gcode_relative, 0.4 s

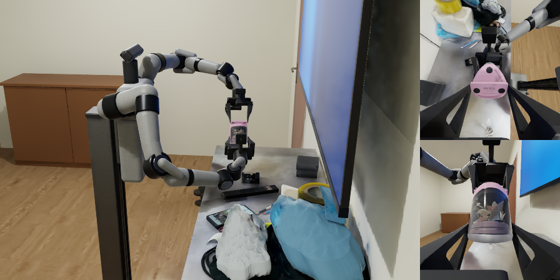R 423 46 182, -9 92 39, 99 10 0, 76. L 421 81 257, 5 -68 -73, -100 -9 2, 70. Camera 467 -1758 836, -9 94 -34, 100 9 0

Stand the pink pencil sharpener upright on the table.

T1 G91 G1 X0.1 Y-0.1 Z0.1 A0.0 B0.0 C0.0 S34.9
T2 G91 G1 X0.0 Y-0.8 Z-4.0 A0.5 B0.0 C-0.1 S63.2
